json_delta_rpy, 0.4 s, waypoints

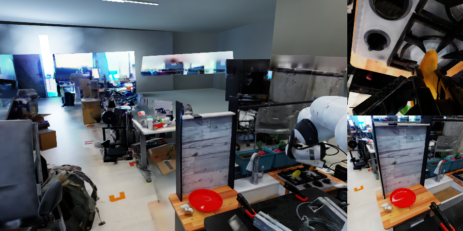R 584 -595 61, 21 -51 -83, 91 42 -3, 19. Camera -240 619 691, 92 -30 -24, -31 -95 0

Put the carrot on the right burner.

{"arm": {"position": {"x": 16.9, "y": 4.2, "z": -34.8}, "rotation": {"roll": -0.8, "pitch": -1.7, "yaw": 1.9}, "grip": 0.00}}
